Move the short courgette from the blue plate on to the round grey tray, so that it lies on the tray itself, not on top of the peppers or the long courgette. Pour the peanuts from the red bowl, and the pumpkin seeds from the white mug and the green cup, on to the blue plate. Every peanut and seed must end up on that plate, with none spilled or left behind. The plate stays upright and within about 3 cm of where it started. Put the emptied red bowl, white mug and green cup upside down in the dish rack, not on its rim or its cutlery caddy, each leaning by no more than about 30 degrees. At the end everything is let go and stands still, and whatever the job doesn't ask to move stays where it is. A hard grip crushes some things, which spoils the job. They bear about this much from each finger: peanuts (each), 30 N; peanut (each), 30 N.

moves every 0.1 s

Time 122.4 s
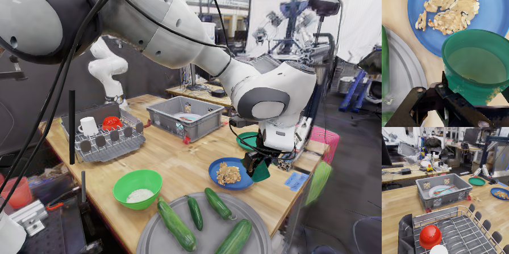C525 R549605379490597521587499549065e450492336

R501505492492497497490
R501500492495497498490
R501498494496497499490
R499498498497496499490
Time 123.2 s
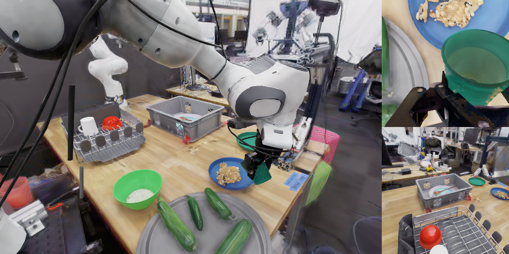C525 R549605377492598515587499550065e449491337

hold
hold
R500500498
hold
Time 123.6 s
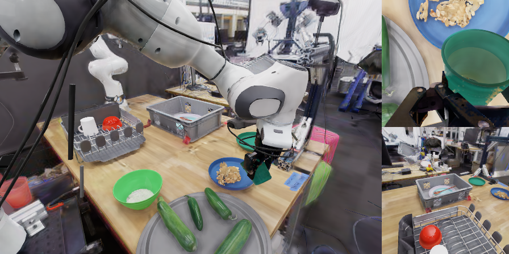C525 R549605377492599515586500551065e449491338

hold
hold
hold
hold
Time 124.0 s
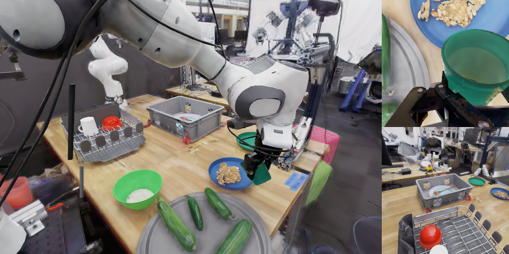C525 R549605377491599514586500551065e449491338

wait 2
R501501500498500498490
R502504500495500497490
R502509501487500492490
R501514502479501487490
R498515509471502481490
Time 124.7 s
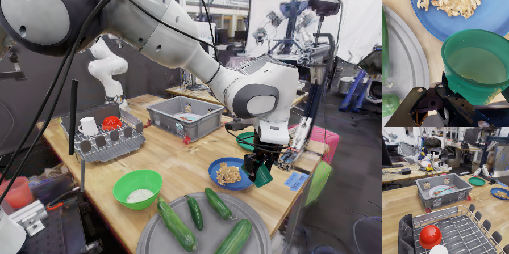C525 R550607375495600505585501553065e448491341

R493513515466502478490
R490505518466502477490
R490497518469502478490
R493492513475501480490
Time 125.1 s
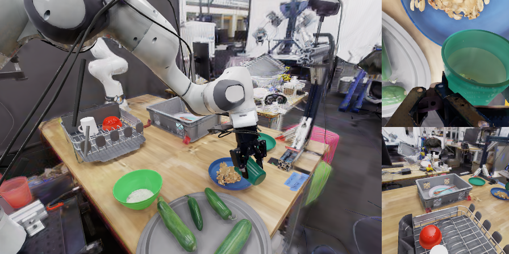C525 R547609381517592466585503552065e440491361

R497491507479501483490
R500494502482501486490
R501496501483501487490
R501498503483501488490
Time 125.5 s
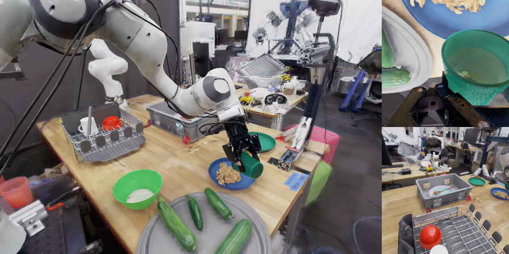C525 R546605382528582451586502551065e434491369

R500500506483500488490
R501500510483500488490
R502500513483499487490
R503500515483499487490
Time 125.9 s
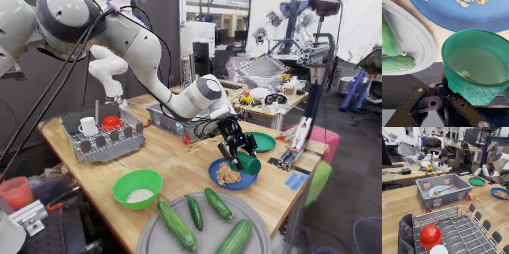C525 R544602382535568436586503550065e429495377

R503500515483499487490
R504501515484499488490
R505502515485498488490
R506504513489498490490
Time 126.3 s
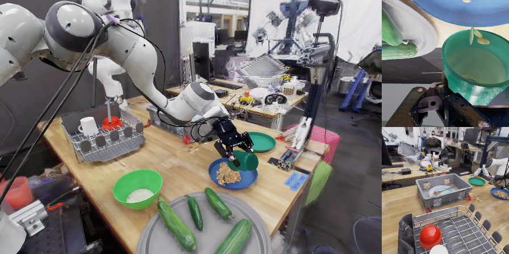C525 R542600384540554426587503549065e426501383

R506505512492498492490
R506506510495498494490
R507506509497498496490
R506506508499498496490
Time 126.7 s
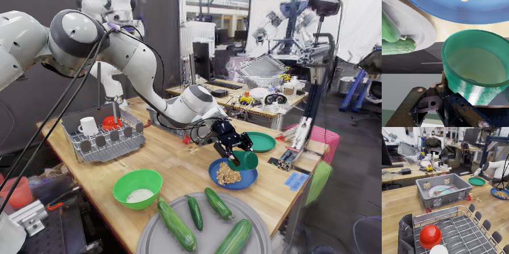C525 R543600384542548423587502550065e425505385

R505507508499498497490
R504507509499498497490
R503508508
R502507506
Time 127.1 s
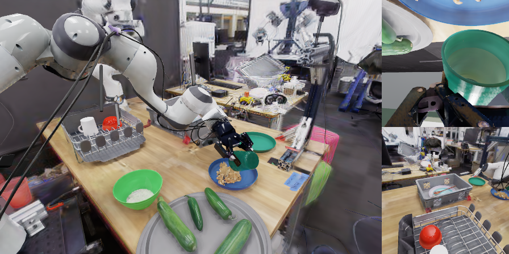C525 R544601386544547424586501551065e425506385

R501504504
hold
hold
R500497499
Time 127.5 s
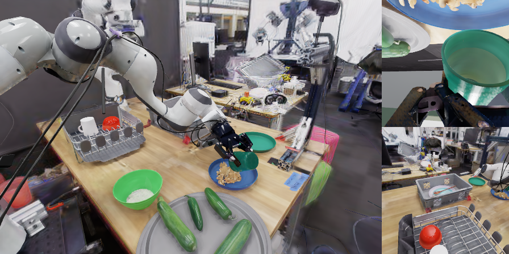C525 R544602387545546424586500551065e425508386

R499498498
R498499498
R498500499
R498500499
R498500499
R498500499
R498500499
R497497499
R496494500
R485490507503500504490
R474486513506499507490
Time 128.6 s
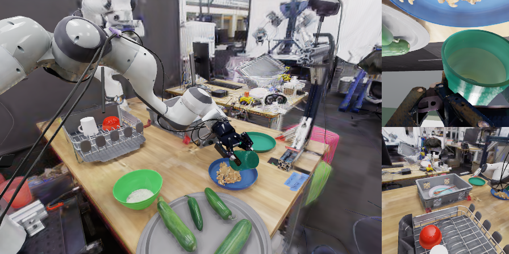C525 R544600387545547424586500551065e424506386

R452492526511497513490
R433498536515496519490
R418509544519495524490
R411516546521494525490
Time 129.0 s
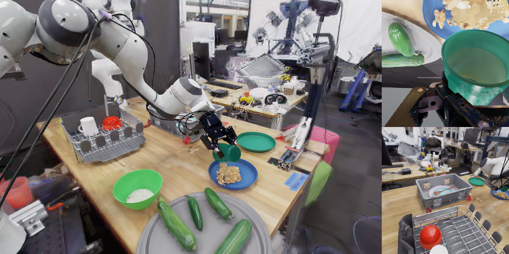C525 R531600396541559430585505553065e420496385

R410522544522493526490
R412525542522493526490
R420529536522494525490
R429532533521494524490
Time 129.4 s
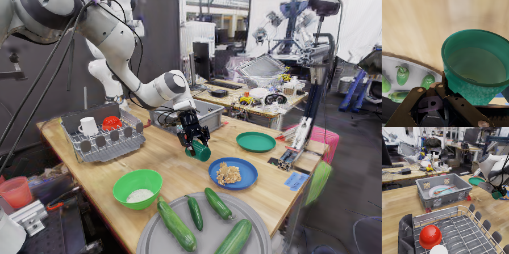C525 R502609413526581447578515561065e415484381

R449532522517496519490
R466531514513497514490
R483526506509498509490
R493521503507499505490
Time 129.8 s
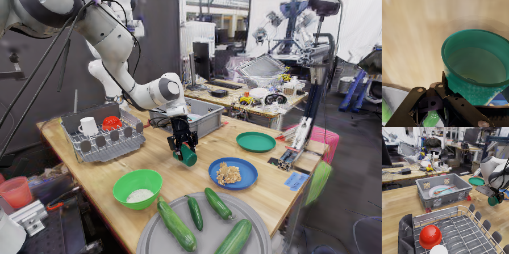C525 R491617417517588456574518565065e416482379

R499516502505500503490
R501513502504500503490
R502510503504500502490
R502509504504500502490
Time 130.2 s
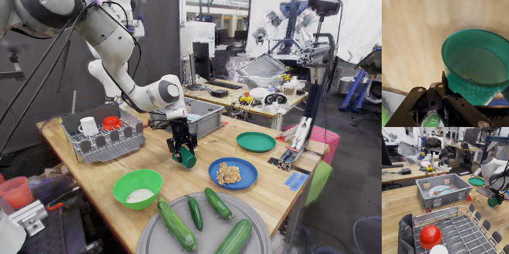C525 R490618417516589457573518566065e417482379

R503508503504501502523
R503508503504501502523
R503507503504501502523
R503507502503500502516
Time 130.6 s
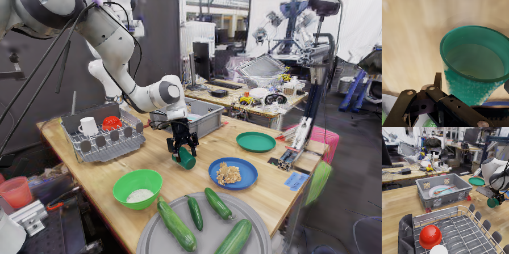C525 R491619417515590459574517565085e417482379

R502505501502500501507
R501503501
R500501502
hold
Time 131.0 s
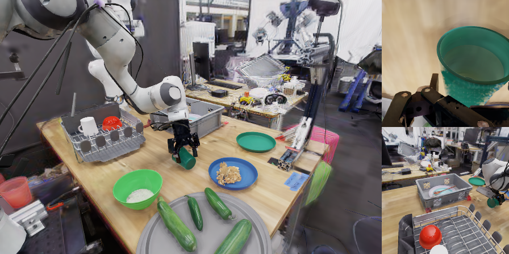C525 R491620417514591460574517566088e418483378

hold
hold
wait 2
R501499500502501502500
R500499500505501505500
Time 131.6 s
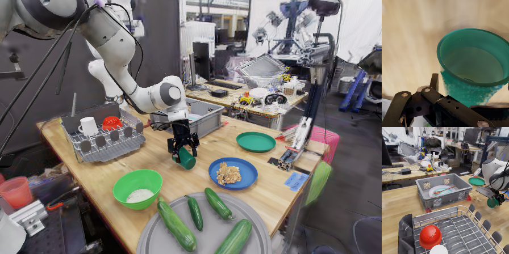C525 R491621418513591461573517566088e419483378

R500499500513503512500
R500497500521505519500
R501494498529507526500
R502490497534508529500
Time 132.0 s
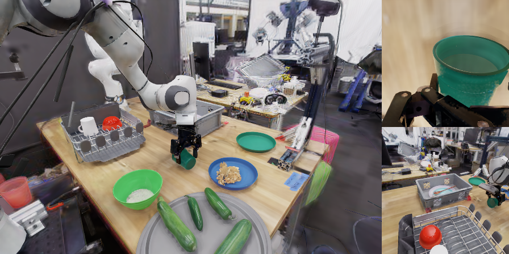C525 R490622419492598481574518565088e427482370

R500488497537508531500
R498489498538508532500
R494491500538508533500
R492494504538507534500
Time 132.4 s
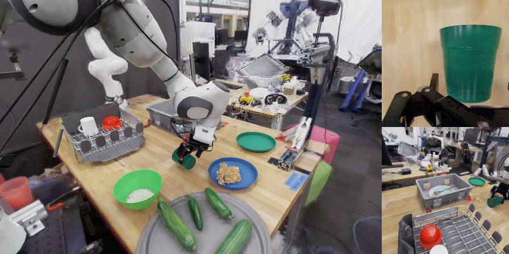C525 R491618417461590522574517565088e440484351

R494498507536507532500
R496501510533506530500
R498503510525505523500
R498503511518503517500
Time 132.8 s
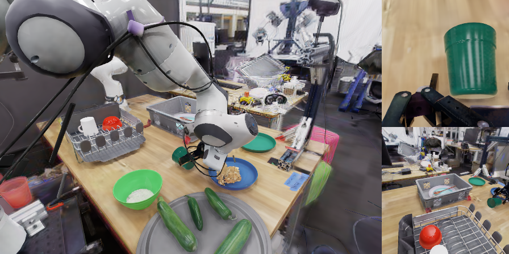C525 R490618417443565550575516565088e451495337

R497502510510501511500
R496500510505500507500
R495498507502499504500
R495498504500499503500
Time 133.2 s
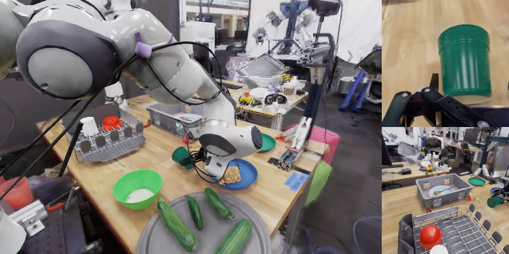C525 R491618420440558555575515565088e453501335

R494498501499499503500
R494500499499499503500
R495501498499499503500
R497502498
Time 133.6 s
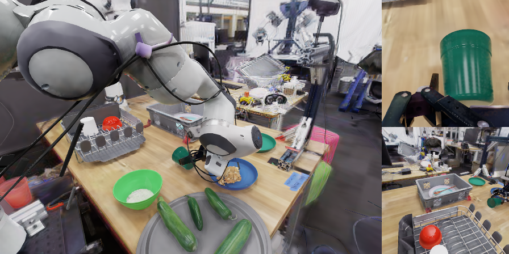C525 R490617420439557555574515566088e454501335

R499502498
R500502498
R500502498
R501501498
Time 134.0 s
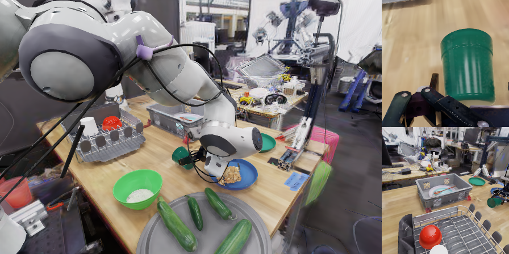C525 R490618420438556555574516566088e454501335

hold
hold
hold
hold
hold
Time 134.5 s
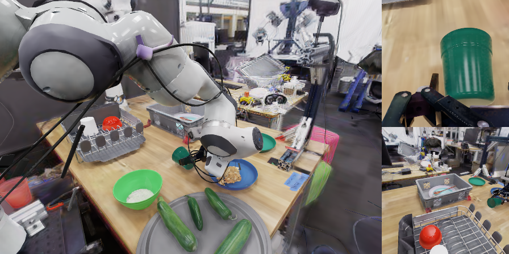C525 R490618419438556555574517566088e454502335

R499501500499500499460
R499500500499500499460
R500500500499500499460
R500500500500500499460
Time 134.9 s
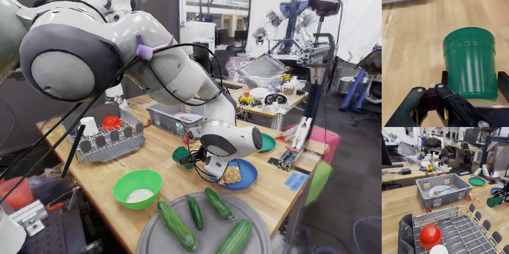C525 R489618420438556554573517566064e454502335

R501500499500500499460
R501500499500500499460
R501500499500500499460
R501500499500500499460
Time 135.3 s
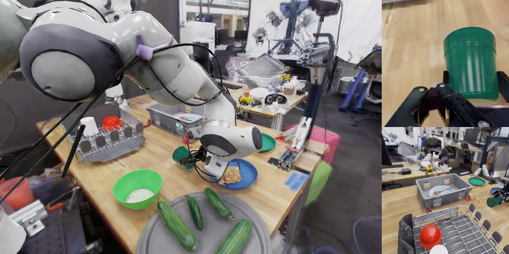C525 R490618420438557554573517566063e454501335

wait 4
R500496500
R499493500499500499490
R494478502495500495490
R489463504490499491490
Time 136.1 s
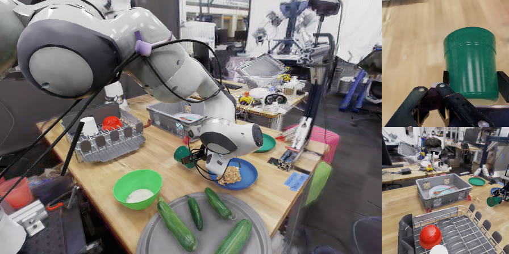C525 R491617420440559554574516565063e452498336

R476445511483498485490
R463431517477497480490
R448427523475497477490
R437429524474498476490
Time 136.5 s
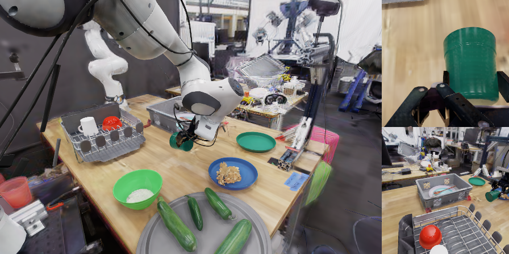C525 R485599428452579539575513565063e439478342

R430437523475498477490
R428446520477499478490
R430454520478500479490
R432460521480500480490
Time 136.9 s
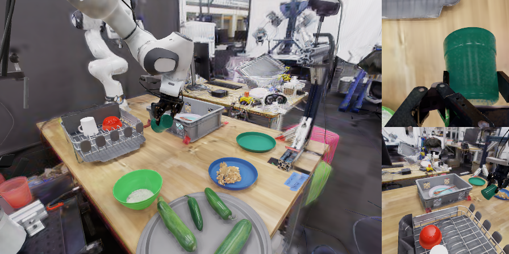C525 R465582439472594517576511565063e416460349

R434465525480500480490
R434468528481500480490
R433474531480501480490
R432477533479501481490
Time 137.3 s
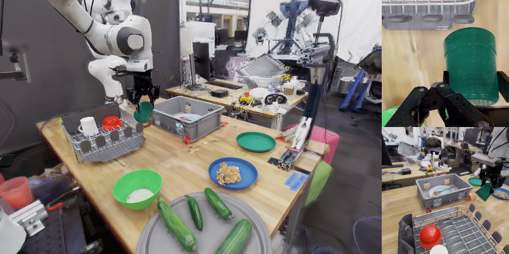C525 R444572449494600497576506564063e402454353

R433485536477500480490
R434491541476500479490
R439509544474500477490
R443527547473500475490
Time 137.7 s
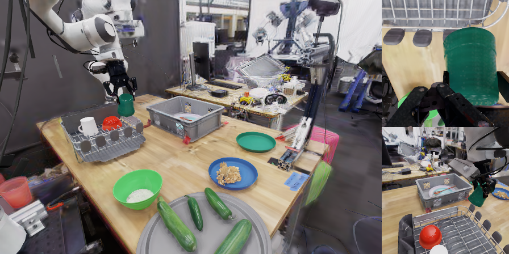C525 R423566458521594474575501566063e394459364

R456547542473501476490
R467561536474502478490
R484557526480503484490
R495548518485504489490
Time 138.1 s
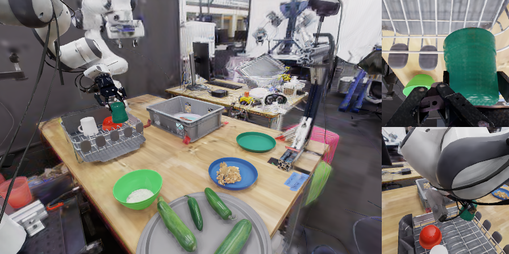C525 R411579466543579456574498567063e389476386

R502529512491504495490
R504512507494504499490
R503502505497503501490
R500499502497502501490
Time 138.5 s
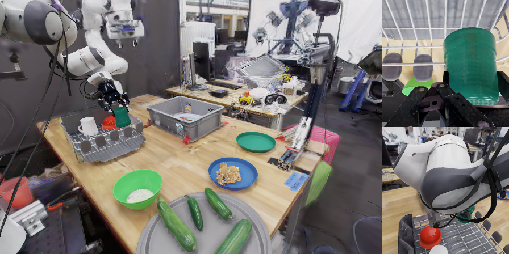C525 R413584469545575452575497566063e388485392

R498501500497501501490
R497504498496501502490
R496506498497501502490
R496506499498500502490
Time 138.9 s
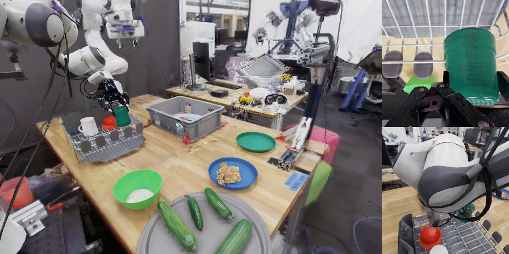C525 R413584468545574450576498565063e388486393

R497504500
R498501500
hold
R499498499
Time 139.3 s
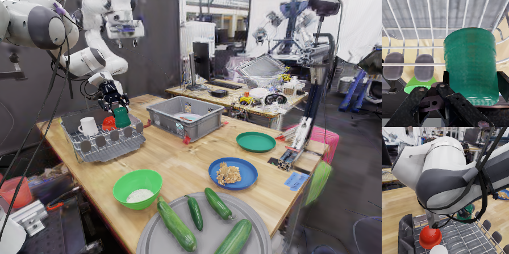C525 R412584469544574449576499565063e388487394

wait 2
R500499498
R500499498
R500502499
R499505500499500500490
R498514502498499500490
R497523504
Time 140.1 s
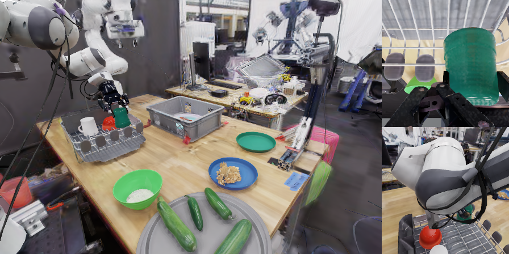C525 R412585468544574449576500565063e388488394

R497532505498498500490
R498537507
R499535508
R501531509
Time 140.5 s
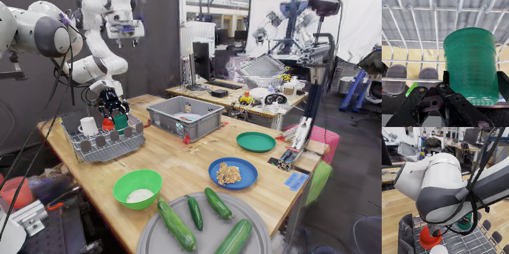C525 R410593467542573447576504565063e388493396

R503524510501498498490e490515508
R504518510502498497490e489512506
R503513510502498497490
R501509509502499498490
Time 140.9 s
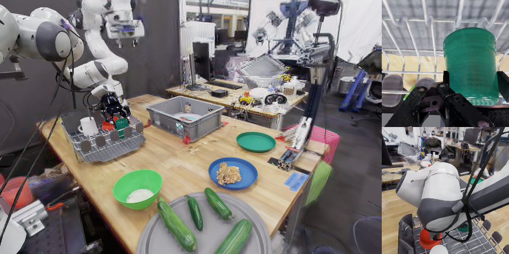C525 R411599468544572447575503566063e387496398

R501506508
R501505508
R502505507502499499526
R501505507502499499526
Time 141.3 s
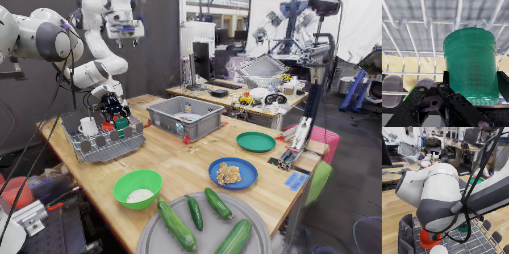C525 R411599468544573447575503566066e387496398

R501505507502499499526
R501505506501499499519
R500504504501499500510
R500503502
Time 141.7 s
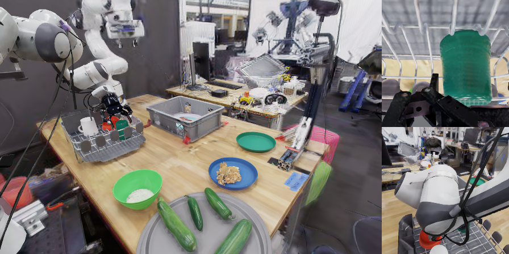C525 R411600470545573448575502566088e386497398

hold
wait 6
R499495500
R498491501
R497481503
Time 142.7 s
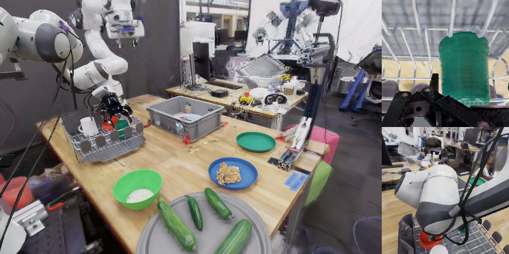C525 R411600471544574449574502567088e386497398

R495472504
R494470503e490490497
R493471500e489490497
R497474497
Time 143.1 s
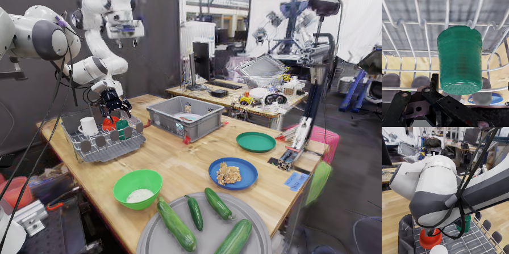C525 R410594473543575450574502567088e385495398

R501478493498500498500
R508470489497500498500
R515461485497500498500
R518452482
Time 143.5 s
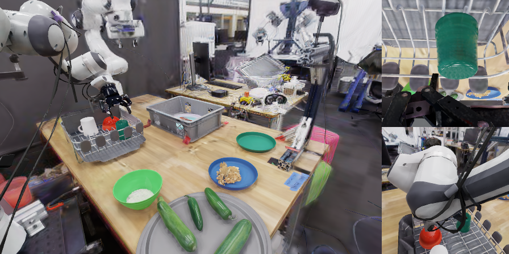C525 R412588473544574450574501567088e384492397

R520448480
R516456479
R512466480
R506480481
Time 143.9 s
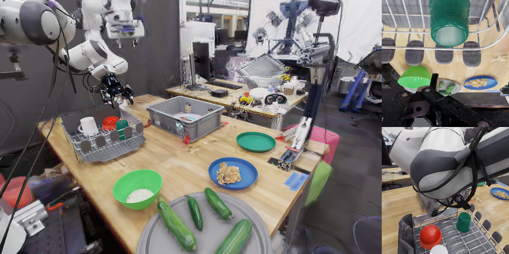C525 R417576472544574450574501567088e385486393

R502490483
R500495485
R500497487
R500496488
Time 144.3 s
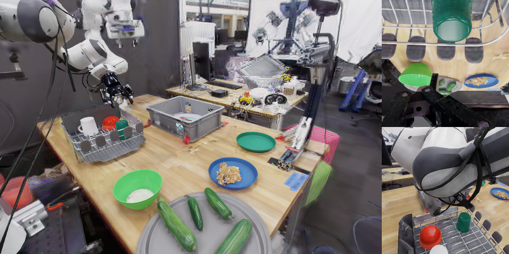C525 R417575470545574449574502567088e385484392

R500495490
R500495493
R500496496
R500498499
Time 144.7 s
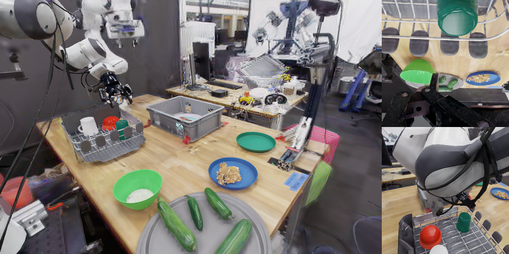C525 R417574467545573448574502567088e385483391

hold
R500502501
R499502502
R499502502
R499502502
R500502502
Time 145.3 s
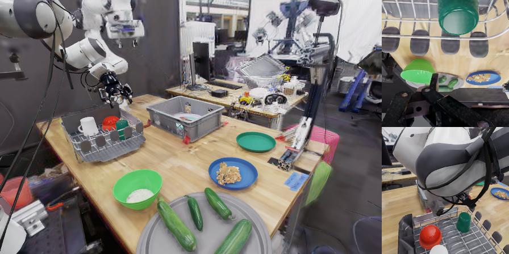C525 R417574467545573448574502567088e385482391

R500502502
R501502502
R501502502
R501502502
R500502502
R500501502
R500501502
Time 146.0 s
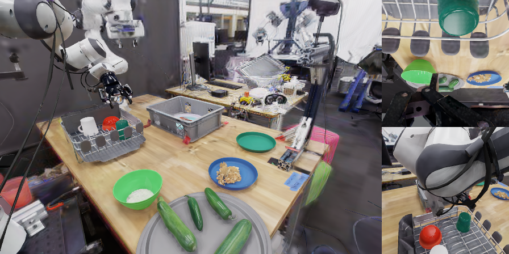C525 R417574467545573448574502567088e385482391

R501500502
R501500502
R501500502
R501500502
R501500502
hold
